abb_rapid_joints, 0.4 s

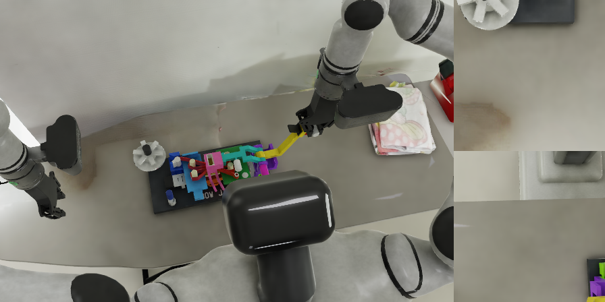R joints 76 61 -118 -91 103 105 -117, 306 -169 203, 0 0 -100, -2 100 0, 14. L joints -53 -29 146 97 67 70 -114, 278 363 132, 0 0 -100, -100 -2 0, 32. Camera -61 85 870, 47 -9 -88, -20 -98 0
T_ROB_R: MoveAbsJ [75.9,60.8,-118.0,-91.1,102.7,104.9,-117.5], vmax, fine, tool0;
T_ROB_R: g_MoveTo 13.8;
T_ROB_L: MoveAbsJ [-52.5,-28.7,146.2,97.1,66.7,70.4,-114.1], vmax, fine, tool0;
T_ROB_L: g_MoveTo 32.2;

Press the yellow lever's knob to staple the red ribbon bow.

T_ROB_R: MoveAbsJ [80.6,62.4,-118.4,-88.5,103.6,106.5,-115.3], vmax, fine, tool0;
T_ROB_R: g_MoveTo 0.0;
T_ROB_L: g_MoveTo 31.9;
